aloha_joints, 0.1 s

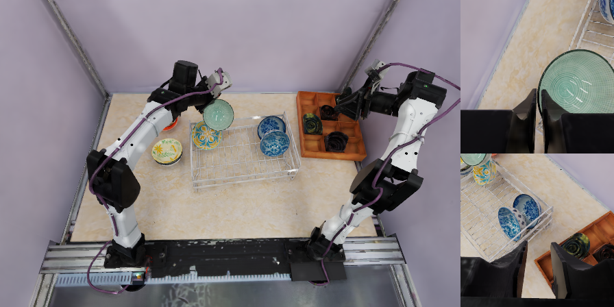R joints -32 104 117 -83 -70 -68, 383 -364 338, 59 74 -32, 78 -63 -2, 30. L joints -26 108 106 -31 16 36, 471 41 265, 59 -60 -54, -81 -47 -36, 4. Camera -137 7 924, 51 -3 -86, -3 -100 2
[-0.459, 1.886, 1.847, -0.546, 0.278, 0.629, 0.04, -0.559, 1.811, 2.047, -1.452, -1.229, -1.189, 0.33]

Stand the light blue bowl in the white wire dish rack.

[-0.578, 1.961, 2.014, -0.594, 0.311, 0.880, 0.00, -0.559, 1.811, 2.047, -1.452, -1.229, -1.189, 0.33]
